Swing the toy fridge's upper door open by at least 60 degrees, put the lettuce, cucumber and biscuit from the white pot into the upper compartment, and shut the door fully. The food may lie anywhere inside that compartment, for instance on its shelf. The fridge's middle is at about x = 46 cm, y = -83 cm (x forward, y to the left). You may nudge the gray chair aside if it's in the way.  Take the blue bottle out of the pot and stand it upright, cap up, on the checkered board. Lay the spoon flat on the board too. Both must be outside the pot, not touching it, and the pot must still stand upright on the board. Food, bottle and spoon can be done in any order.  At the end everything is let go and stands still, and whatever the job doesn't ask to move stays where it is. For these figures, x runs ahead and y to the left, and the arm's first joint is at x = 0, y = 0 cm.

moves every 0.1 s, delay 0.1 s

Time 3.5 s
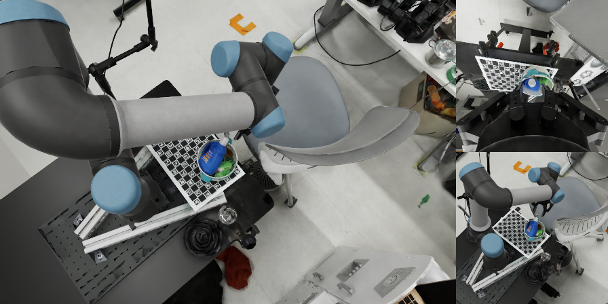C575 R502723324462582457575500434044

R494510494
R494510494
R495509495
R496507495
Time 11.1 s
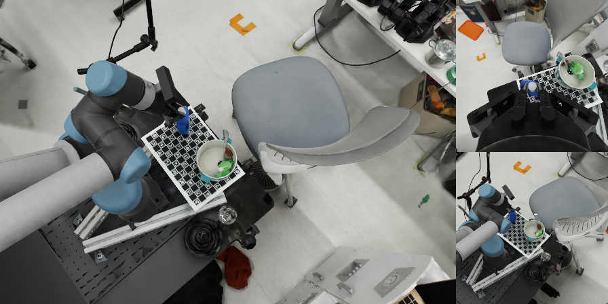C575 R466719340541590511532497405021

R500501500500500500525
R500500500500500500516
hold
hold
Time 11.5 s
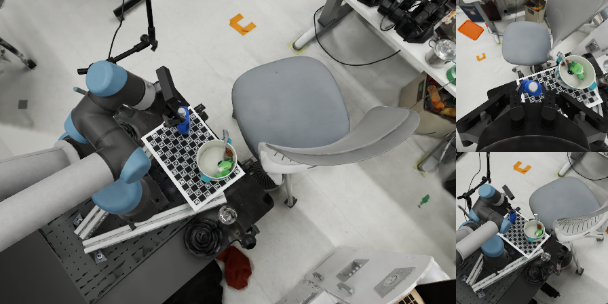C575 R466720340541590511532497405046

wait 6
R497493499
R493485498
R491476498
R491471498
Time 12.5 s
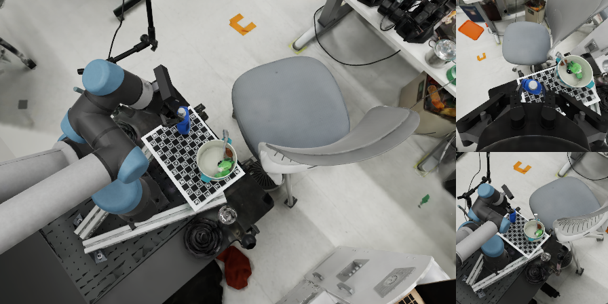C575 R464717340541590511532497405046

R491465498500500500486
R490461497500500500486
R494474498500500500487
R498488499
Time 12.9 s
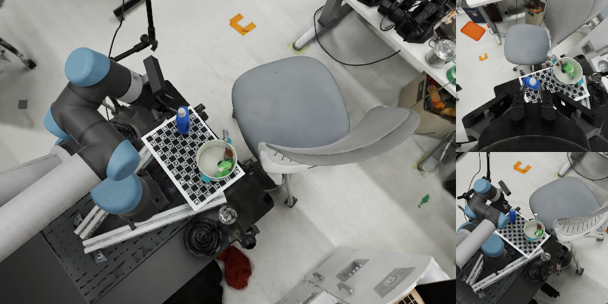C575 R461705339541591511532497405032

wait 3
R502497501501501500500
R508492503501505501500
R519485506502510502500
R531477509503517503500
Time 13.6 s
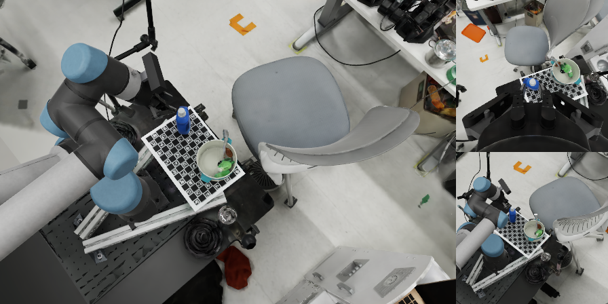C575 R462702339541591510528498404032

R544472510505522504500
R556467511506527505500
R570466509506531506500
R583465506507535507500
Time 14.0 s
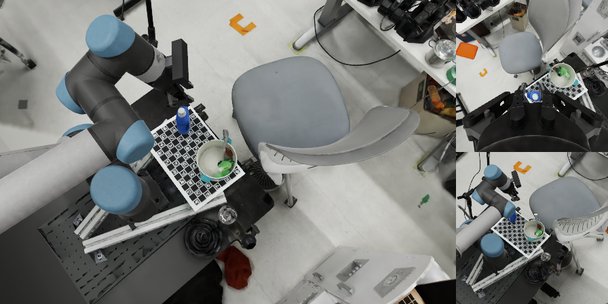C575 R482690343538593504496506400032

R596468500507539507500
R608472493508542507500
R618478482508545507500
R627485468509547506500
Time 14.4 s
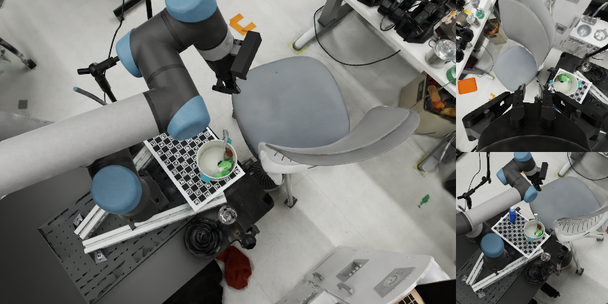C575 R514680342531595496453512413032

R632494453509548506500
R633505437509549505500
R630515421509549505500
R623524406508549505500
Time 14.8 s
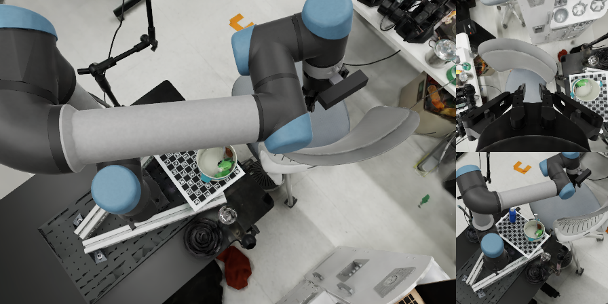C575 R561678323520598492411515457032

R576518436505531504500
R569524428505531503500
R569532413505534503500
R561529422505530502500
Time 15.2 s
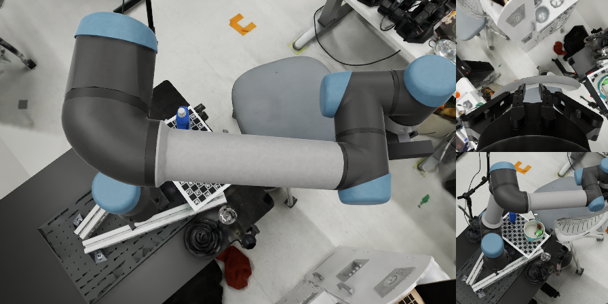C575 R593686296512599492401512502032

R550533420504529503500
R546540410505531503500
R555553376506541504500
R539553383505537503500
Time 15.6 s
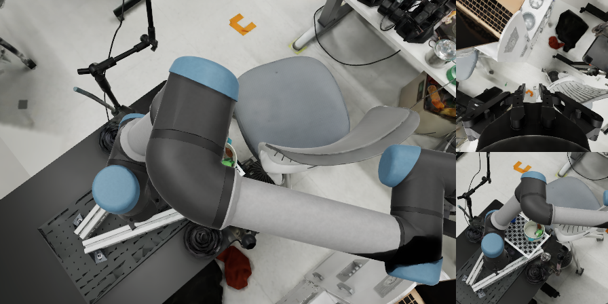C575 R613699262506600494410508543032

R527551394504533503500
R517547408504528502500
R510540425504522502500
R504530444503516501500
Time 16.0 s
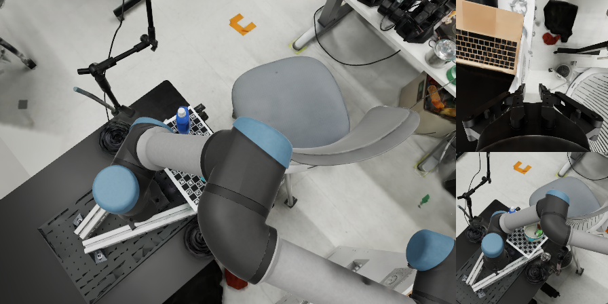C575 R623716224501600498434502575032

R502520466501510501500
R500510485500505501500
R500504496
R500502499
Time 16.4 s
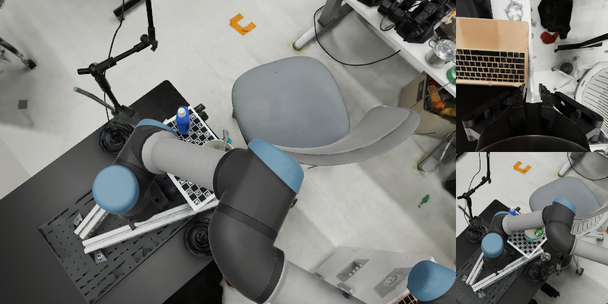C575 R623722213500600500444500583032

R500503500
R500503500
R499503500
hold
hold
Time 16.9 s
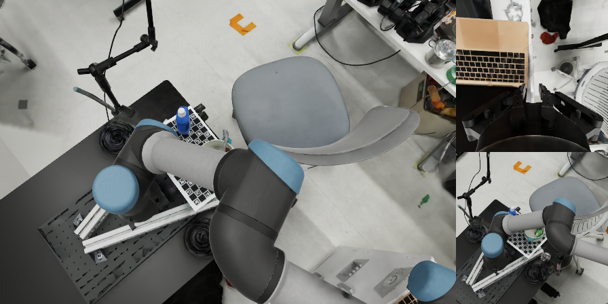C575 R623723213500600500444500583032

hold
hold
R500505500
R500510500
R500513500
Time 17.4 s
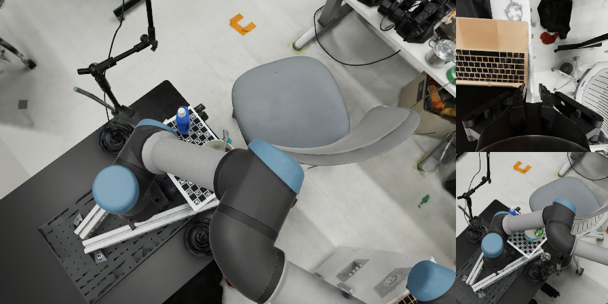C575 R623724213500600500444500583032

R500514500
R500514500
R500514500
R500514500
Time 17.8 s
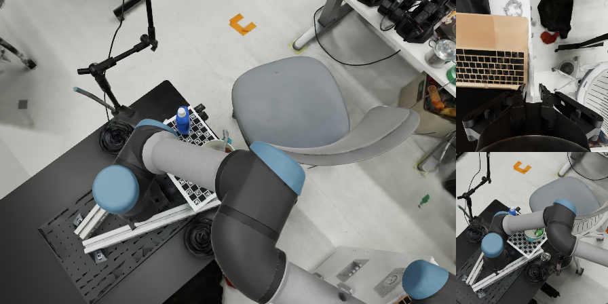C575 R623728213500600500444500583032

R499514500
R499514500
R499514501
R499513502
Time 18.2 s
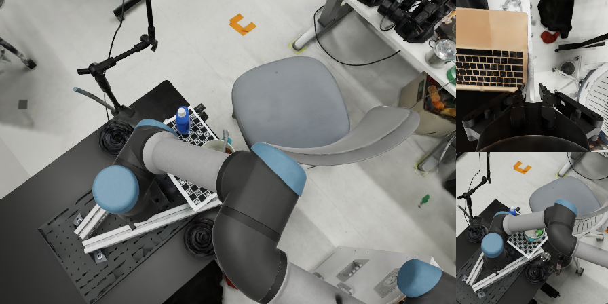C575 R623733213500600500444500583032

R498512503
R495508508501503500500
R493504513501506500500
R492500516500509500500
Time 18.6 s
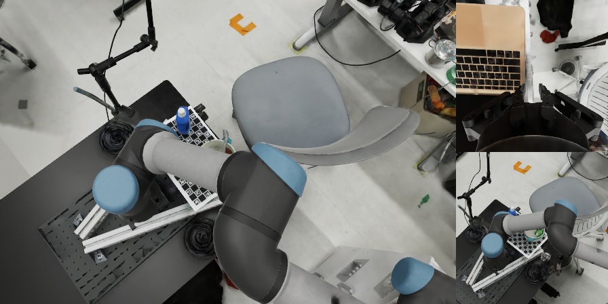C575 R622737214500600500446500584032

R494497515499509500500
R495497516499510499500
R495496517500511499500
R496495516500511499500
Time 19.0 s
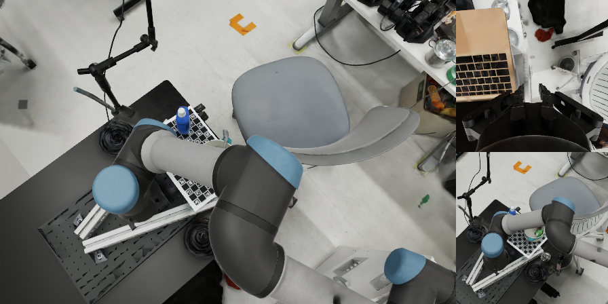C575 R620738219499600500456500590032

R497495515500512500500
R497495516500512500500
R497495516500512499500
R498494516500512499500
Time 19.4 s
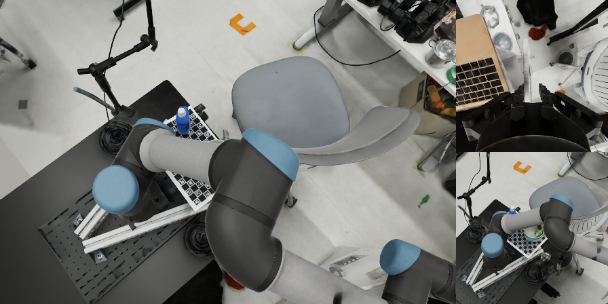C575 R618738225499600500471499596032

R500495517499512499500
R500495516500511500500
R500495516500511499500
R500495516500512499500
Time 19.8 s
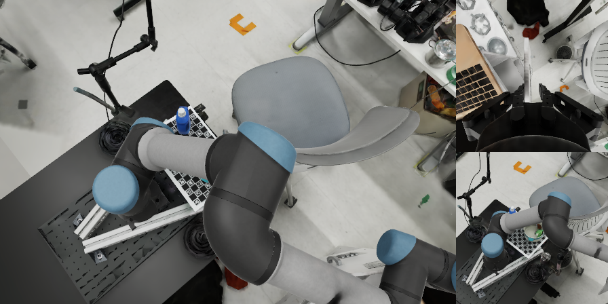C575 R618738230499600500485500599032

R501495517499512499500
R502495517499512500500
R503495517500512500500
R503495516500511499500
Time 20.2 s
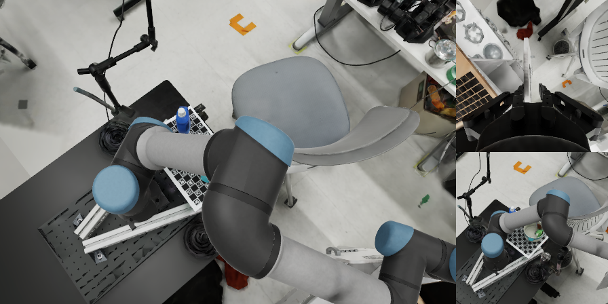C575 R618738235499600500500500600032

R504495516500511499500
R504495516500512499500
R505495516500512500500
R505496515500512500500
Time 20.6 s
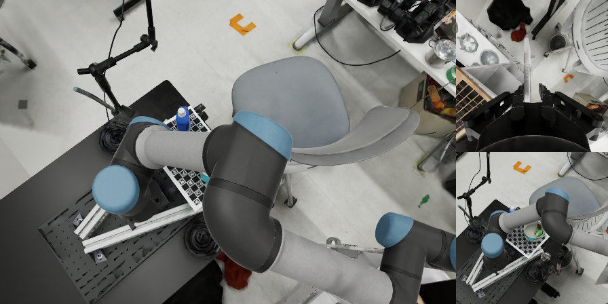C575 R619738241500600500516500599032

R506496516500512500500
R506497515500511499500
R507498515500511499500
R508499515500512500500
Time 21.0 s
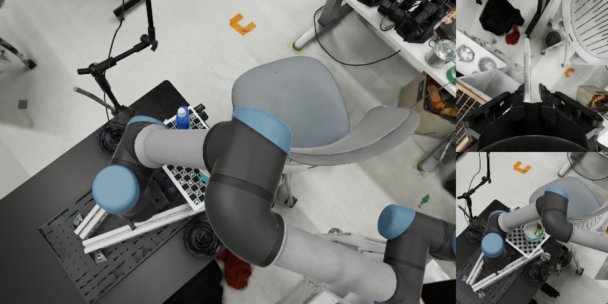C575 R621737246500600500530500595032

R508499514500512500500
R509499514500512500500
R509499514500512500500
R510499514500512500500
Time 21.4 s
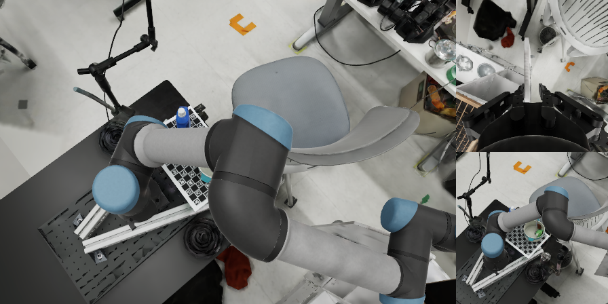C575 R624737250500600500544500590032

R510499513500511500500
R511499513500512500500
R511499512500511500500
R511500512500512500500
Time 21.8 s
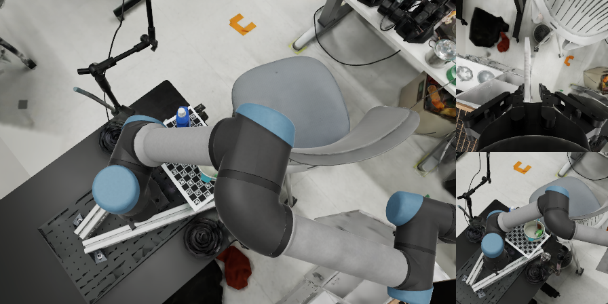C575 R627737254500600500557500582032

R512500512500512500500
R512500511500512500500
R512499510500511500500
R513499510500512500500
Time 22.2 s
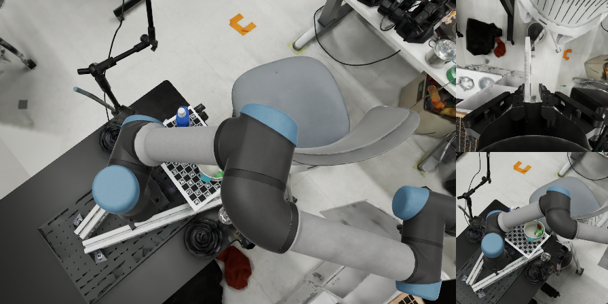C575 R631737258500600500569500572032

R513499510500512500500
R513499510500512500500
R513499509500512500500
R514499508500511500500
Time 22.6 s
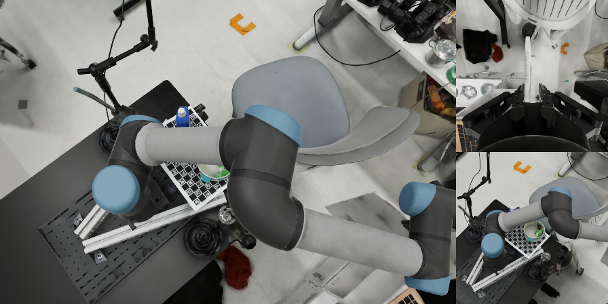C575 R636737261500600500580500559032

R512500507500509500500
R510500506500508500500
R504494503500505500500
R500488501
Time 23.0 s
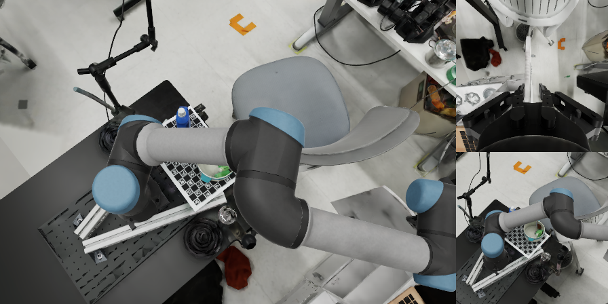C575 R640737263500600500586500551032

R497481500
R498476500
R499467500
R500461500
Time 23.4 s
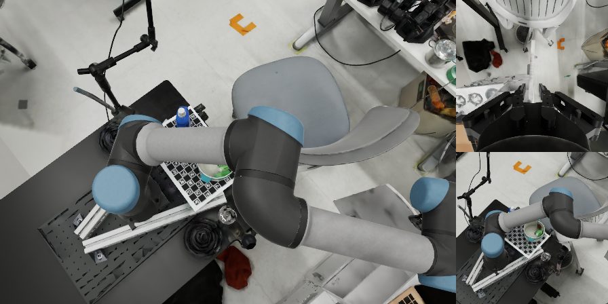C575 R639731263499600500586501550032

R482457504498496499519
R463458508497492499519
R447459512496488499519
R448459513496488499506
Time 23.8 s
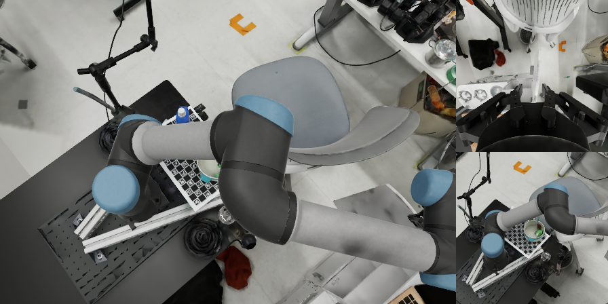C575 R630719264499600498583502555048

R447460514495488499500
R447460514495488500500
R446460514495488500500
R446460514496488500500
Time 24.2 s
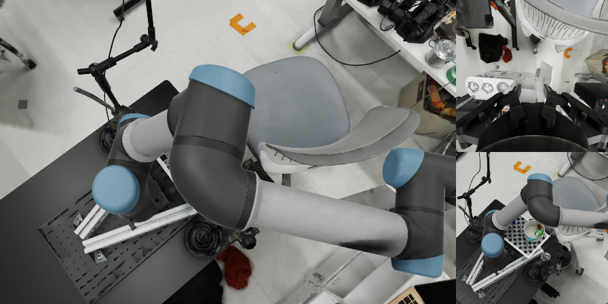C575 R611706269499600492574506567051

R446461515496488499500
R447461515496488499500
R454467513496490499500
R461471510497492500500
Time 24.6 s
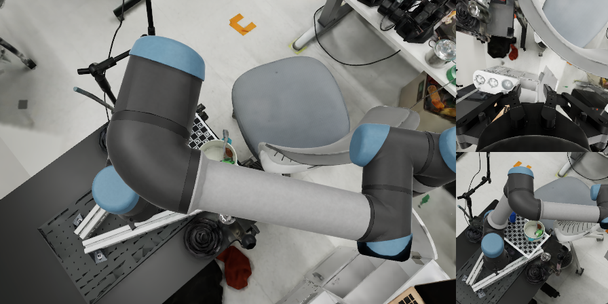C575 R592694274501599488564509576051

R478483506498495500500
R490491503
R499497501
R499497501
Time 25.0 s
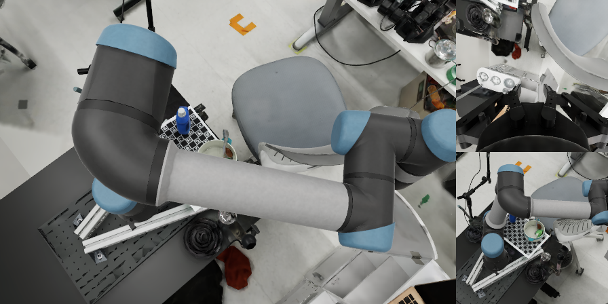C575 R585689276501599485560511579051

R499497501
R499497501
R500498501
hold
hold
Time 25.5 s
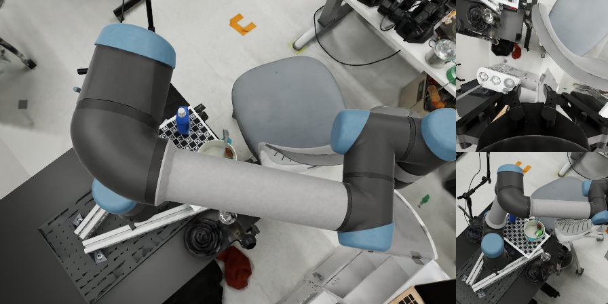C575 R585688276502599485560511580051

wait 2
R497500503
R489502510499496500500
R477506521497492500500
R464510531496487500500
R452513538495484501500
R441517542494481501500
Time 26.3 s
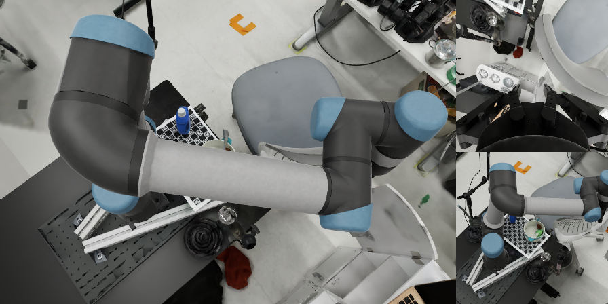C575 R576690285503598482550514585051

R431521543492479501500
R422526541492477500500
R416530537492476500500
R412533531492475500500
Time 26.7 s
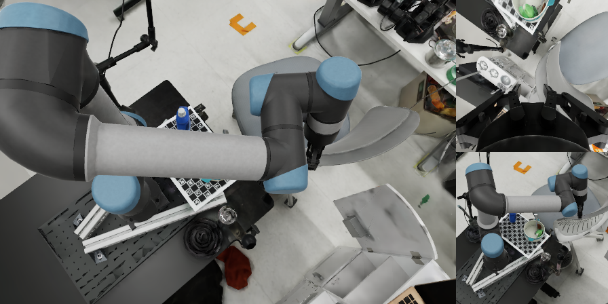C575 R550698300508596474526523594051

R412536524491476500500
R413537516491477500500
R418538510491478500500
R425537504492480500500
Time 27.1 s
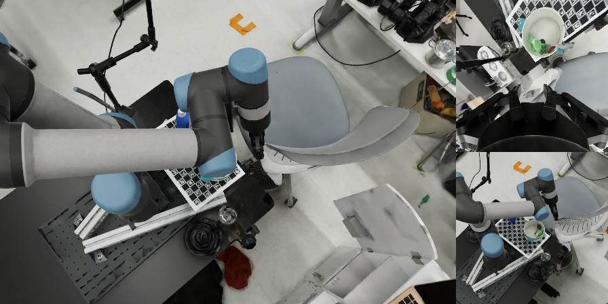C575 R515713309518593467494535594051

R435534499493482500500
R447529496494486500500
R460522496496489500500
R476515497497493500500
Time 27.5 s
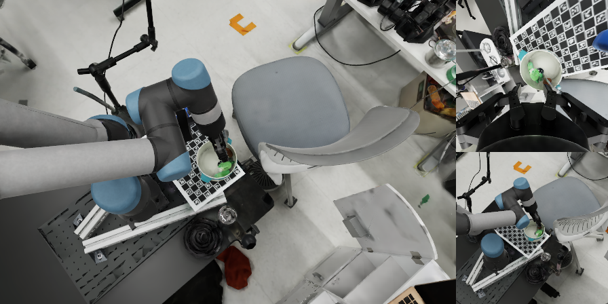C575 R496723309524590464477541588051

R489507498499497500500
R498502499
hold
hold
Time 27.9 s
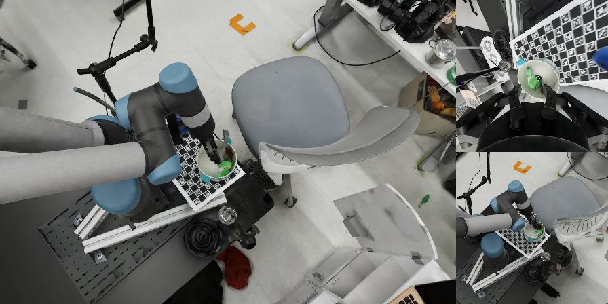C575 R492725308526590464474543586051

hold
R502506499501501501491
R504511497501501501491
R505514496502502502491
R504514495
R504514496
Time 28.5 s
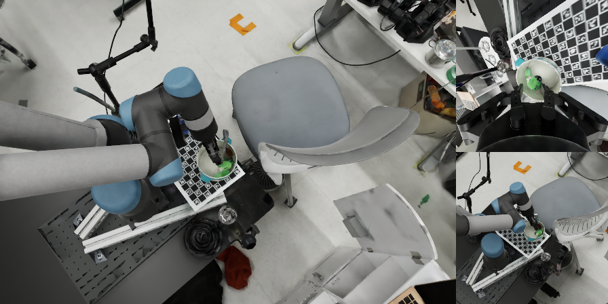C575 R493728307524590465474541588042

R504515495501501501500
R504515495
R503515494
R502514495
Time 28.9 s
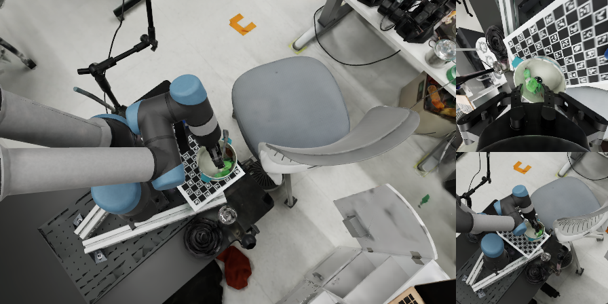C575 R495733306523591466475540588042

R502514495
R502512496
R502511496
R501509497
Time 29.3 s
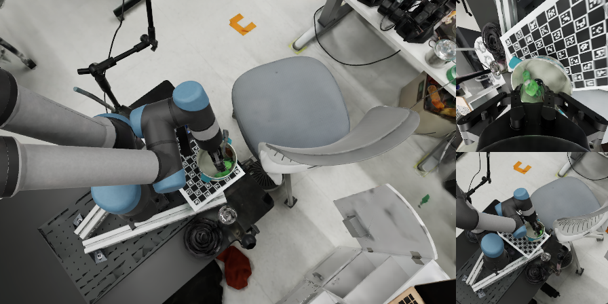C575 R496738304523591466475540588042

R501508497
R501507497
R501507497
R500505498
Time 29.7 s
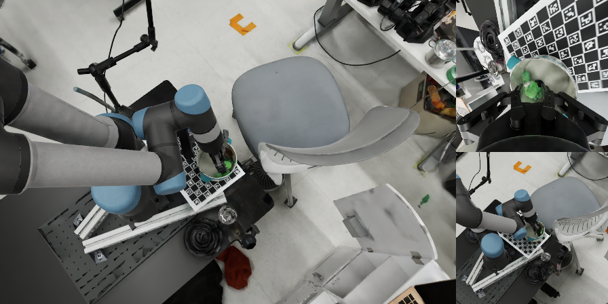C575 R497740303523591466475540588042

R500503499
R499501500500500501460
R499501500500500500460
R500501500500500500460
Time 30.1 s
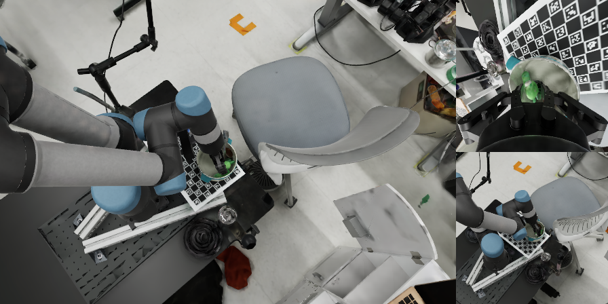C575 R496741303522591466475540588037

R500501500500500500467
R500501500500500501472
R500500500500500500473
R500500500500500500473
